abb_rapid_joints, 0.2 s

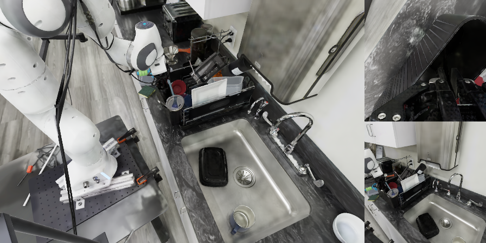R joints 22 -1 2 -149 -7 157 92, 437 192 149, 16 2 -99, 88 46 15, 14. Camera 120 -489 841, 32 51 -80, 85 -53 0
MoveAbsJ [21.7,-0.8,2.5,-149.4,-6.9,157.2,91.8], vmax, fine, tool0;
g_MoveTo 14.0;

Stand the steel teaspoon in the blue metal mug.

MoveAbsJ [21.7,-0.4,2.6,-149.1,-6.6,157.1,91.5], vmax, fine, tool0;
